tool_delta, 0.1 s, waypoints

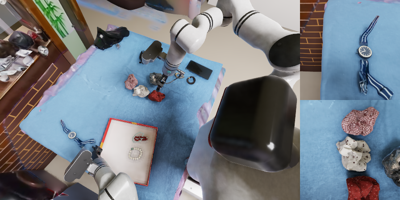R 62 600 343, -11 99 8, 55 0 84, 63. L -266 680 30, -54 76 35, 53 -1 85, 43. Camera 756, 0 92 40, 100 0 0

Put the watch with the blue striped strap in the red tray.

R500499501500500500501 L506499511499501500498
